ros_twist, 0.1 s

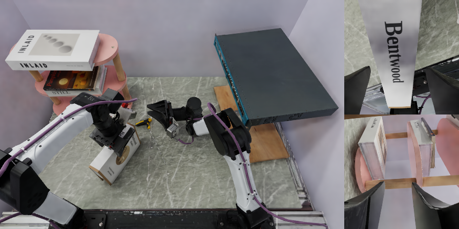R 418 54 138, -15 99 5, 7 -4 100, 39. L 241 187 148, 7 -7 -100, -50 -87 2, 83. Camera -89 -44 844, 57 1 -82, 0 -100 -1

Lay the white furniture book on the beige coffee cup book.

right_twist: {linear: {x: 0.000, y: 0.000, z: 0.000}, angular: {x: 0.00, y: 0.00, z: 0.00}}
right_gripper: {position: 0.040}
left_twist: {linear: {x: 0.000, y: 0.000, z: 0.000}, angular: {x: 0.00, y: 0.00, z: 0.00}}
left_gripper: {position: 0.068}
